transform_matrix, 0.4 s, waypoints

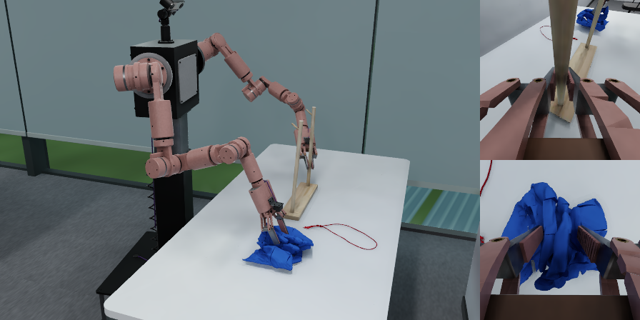R 556 -484 74, 42 -7 -91, -34 -93 -9, 53. L 602 78 122, 25 -78 -57, -95 -31 1, 14. Base. Camera 731 -1849 843, -21 92 -34, 97 22 0
right matrix: 0.842 -0.345 0.415 0.556 -0.349 -0.935 -0.069 -0.484 0.412 -0.087 -0.907 0.074; gripper: 0.053
left matrix: 0.179 -0.952 0.250 0.602 -0.539 -0.307 -0.784 0.078 0.823 0.006 -0.568 0.122; gripper: 0.014
base: 0.000 0.000 0.000

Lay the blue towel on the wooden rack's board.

right matrix: 0.845 -0.346 0.407 0.555 -0.349 -0.935 -0.069 -0.483 0.405 -0.084 -0.911 0.078; gripper: 0.000
left matrix: 0.181 -0.951 0.251 0.602 -0.538 -0.309 -0.784 0.078 0.823 0.007 -0.568 0.122; gripper: 0.000
